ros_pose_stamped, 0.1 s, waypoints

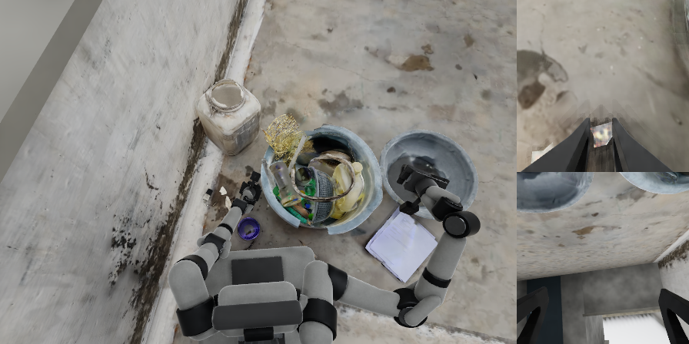R 364 -540 523, 73 -23 -64, 40 91 13, 89. L 528 -20 13, 61 -36 -71, -50 -86 0, 18. Camera 61 -8 1404, 36 -2 -93, -7 -100 -1
right_pose: {position: {x: 0.3639, y: -0.5397, z: 0.5232}, orientation: {x: 0.211, y: 0.880, z: -0.030, w: 0.424}}
right_gripper: {position: 0.0890}
left_pose: {position: {x: 0.5280, y: -0.0200, z: 0.0130}, orientation: {x: 0.892, y: -0.241, z: 0.369, w: 0.100}}
left_gripper: {position: 0.0179}

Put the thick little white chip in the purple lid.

right_pose: {position: {x: 0.3638, y: -0.5398, z: 0.5241}, orientation: {x: 0.213, y: 0.879, z: -0.029, w: 0.426}}
left_pose: {position: {x: 0.5253, y: -0.0188, z: 0.0205}, orientation: {x: 0.894, y: -0.238, z: 0.367, w: 0.100}}
left_gripper: {position: 0.0153}
